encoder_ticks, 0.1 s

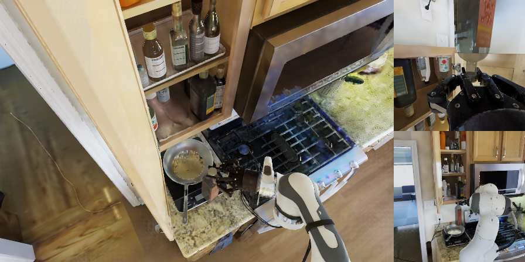R joints 15 -19 -27 -133 85 116 -114, 559 77 551, 52 84 -14, -85 53 2, 31. Camera 259 224 1419, 47 -15 -87, -29 -96 1
2216,1829,1738,531,3010,3366,752,31

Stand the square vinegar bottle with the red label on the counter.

2219,1871,1701,521,3006,3283,684,0
